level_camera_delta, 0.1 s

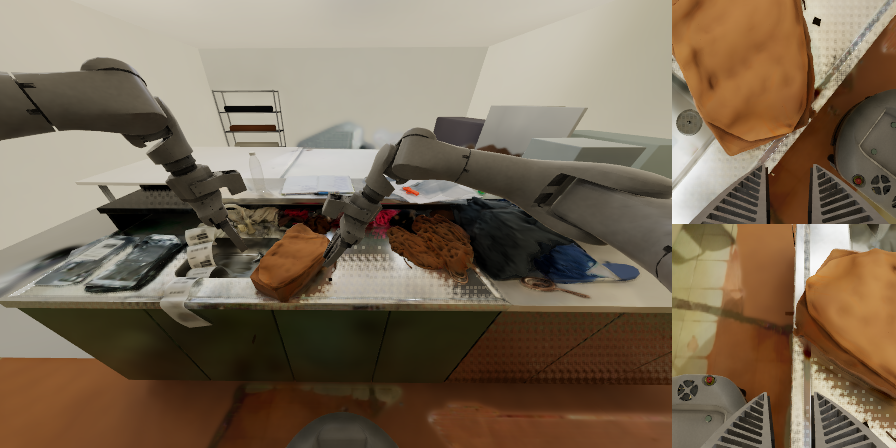R -29 414 436, -48 88 -2, -4 0 100, 29. L -286 356 439, 18 98 13, 62 -1 -79, 30. Base. Camera 661, 0 54 84, 100 0 0

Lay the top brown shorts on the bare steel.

R500500500500500500500 L500500500500500500499 B510498500
